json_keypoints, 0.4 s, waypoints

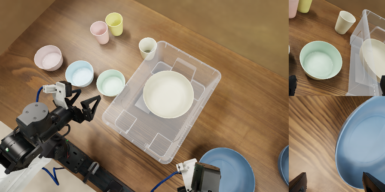R 162 -223 106, 21 -14 -97, 76 -60 25, 63. L 209 241 168, 92 -2 -40, 15 -91 39, 95. Camera 155 -39 755, 25 19 -95, 55 -83 -2
{"right": {"points": [137.1, -206.6, 222.2, 130.2, -198.3, 95.6, 193.3, -248.6, 116.3]}, "left": {"points": [98.5, 244.3, 215.5, 216.9, 189.3, 190.2, 200.3, 293.5, 145.4]}}

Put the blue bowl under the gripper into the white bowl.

{"right": {"points": [136.7, -207.7, 219.0, 128.9, -202.6, 92.3, 192.4, -252.7, 114.0]}, "left": {"points": [98.5, 244.3, 215.6, 216.9, 189.3, 190.3, 200.3, 293.5, 145.5]}}
